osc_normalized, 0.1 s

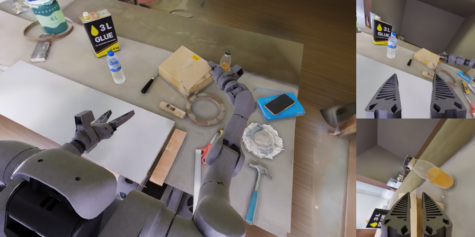R 842 -21 115, 76 55 -34, 1 -54 -84, 41. L 354 253 143, 93 -1 -36, 12 -93 34, 119. Camera 1 -173 836, 51 21 -83, 40 -92 1

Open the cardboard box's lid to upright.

[-0.009, 0.021, -0.014, 0.063, 0.006, -0.001, 0.30, 0.000, 0.000, 0.000, 0.000, 0.000, 0.000, -0.98]
